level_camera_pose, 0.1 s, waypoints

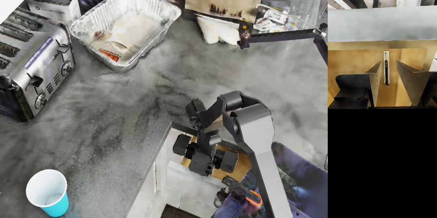R 123 1118 569, 1 100 -3, -92 2 39, 34. Camera 1022, 0 82 57, 100 0 0
R531780392501600497408502539034

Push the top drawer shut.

R531776392502600497408503539034
